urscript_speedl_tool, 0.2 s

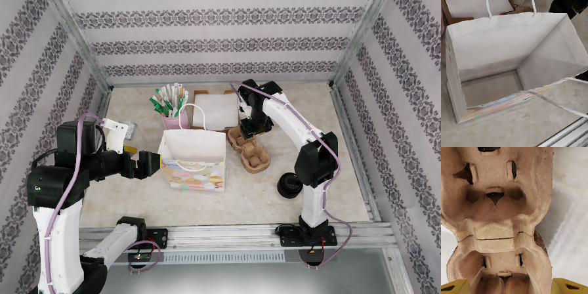R 116 795 508, -2 100 6, 92 0 38, 45. L -208 577 308, 53 64 55, 85 -34 -41, 93. Camera 948, -1 87 50, 100 1 0

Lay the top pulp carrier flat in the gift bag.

speedl(in_tool([0.000, -0.001, 0.002, 0.00, 0.00, 0.00]), a=5) # right
rq_move(134) # right
speedl(in_tool([0.000, 0.000, 0.000, 0.00, 0.00, 0.00]), a=5) # left
rq_move(0) # left
